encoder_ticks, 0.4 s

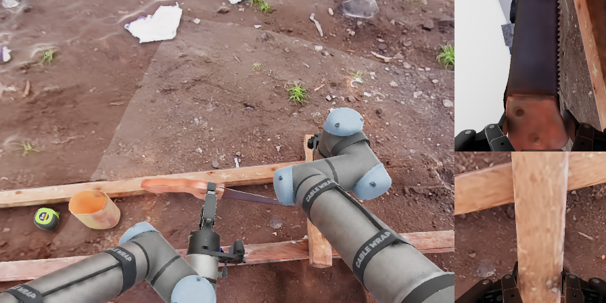R joints -74 -94 -126 -59 90 19, 407 -300 99, -16 -5 -99, -6 -100 6, 48. L joints -131 -89 -140 -134 231 -84, 364 5 206, 100 -3 -4, -4 15 -99, 73. Camera 70 -44 927, 50 1 -87, 4 -100 1
1202,976,613,1375,3070,2264,48,559,1035,451,526,4675,1092,73

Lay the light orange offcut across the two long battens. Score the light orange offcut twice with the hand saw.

1202,977,611,1375,3070,2264,8,562,1013,439,560,4678,1095,33
